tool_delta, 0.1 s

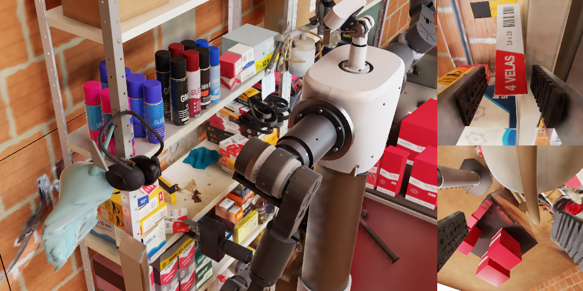R 385 876 1986, 2 100 -1, -8 1 100, 80. L -105 1345 1465, -82 0 57, 0 100 0, 42. Camera 1360, 0 57 82, 100 0 0

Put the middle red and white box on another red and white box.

L506498473498502500506
